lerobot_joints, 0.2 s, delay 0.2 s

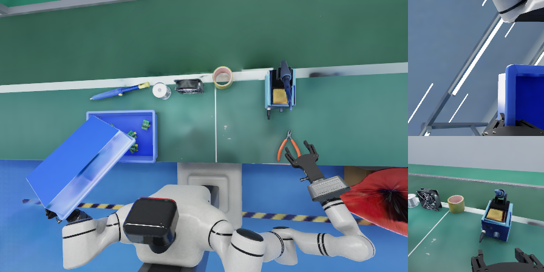R joints -18 102 -20 -99 -93 -109 119, 230 -427 181, 75 29 -60, 36 -93 0, 62. L joints 20 -125 -9 49 38 126 -34, 60 442 358, 70 4 71, 61 -54 -57, 5. Camera 294 -203 933, -2 16 -99, -1 -99 -16
{"right_j1.pos": -18.3, "right_j2.pos": 101.7, "right_j3.pos": -20.5, "right_j4.pos": -98.8, "right_j5.pos": -93.3, "right_j6.pos": -109.3, "right_j7.pos": 119.2, "right_grip.pos": 100, "left_j1.pos": 20.3, "left_j2.pos": -124.5, "left_j3.pos": -9.4, "left_j4.pos": 49.5, "left_j5.pos": 37.6, "left_j6.pos": 126.0, "left_j7.pos": -34.3, "left_grip.pos": 8}

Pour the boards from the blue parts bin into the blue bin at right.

{"right_j1.pos": -18.3, "right_j2.pos": 101.7, "right_j3.pos": -20.5, "right_j4.pos": -98.8, "right_j5.pos": -93.3, "right_j6.pos": -109.3, "right_j7.pos": 119.2, "right_grip.pos": 100, "left_j1.pos": 20.3, "left_j2.pos": -124.6, "left_j3.pos": -9.5, "left_j4.pos": 49.4, "left_j5.pos": 37.4, "left_j6.pos": 126.6, "left_j7.pos": -34.3, "left_grip.pos": 0}
